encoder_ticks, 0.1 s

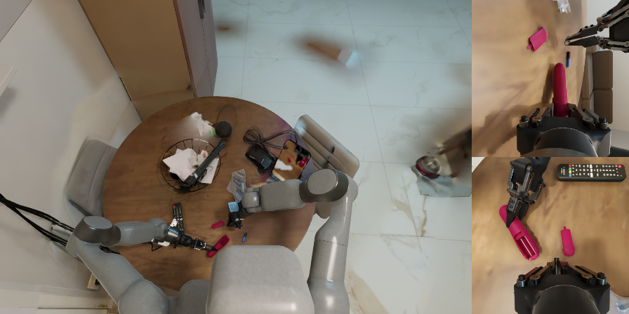R joints 40 75 -111 97 71 -15 -21, 373 52 39, -10 36 -93, 97 26 0, 9. L joints -16 -39 113 -84 -112 21 51, 262 115 27, -20 -89 -41, -13 -40 91, 27. Camera 19 -13 1325, 50 2 -87, 0 -100 -2
2506,2904,782,3152,2851,1875,1809,9,1865,1606,3332,1088,779,2283,2626,27

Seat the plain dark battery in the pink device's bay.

2500,2858,778,3166,2771,1968,1776,0,1865,1606,3332,1088,779,2283,2626,0
